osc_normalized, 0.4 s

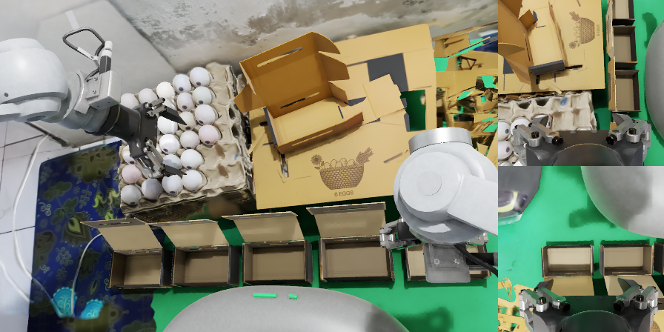R 290 -245 274, 0 0 -100, -10 100 0, 96. L 426 164 361, 7 -27 -96, -99 -14 -3, 96. Camera 161 -203 1006, 32 33 -89, 10 -94 -32

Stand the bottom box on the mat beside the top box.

done
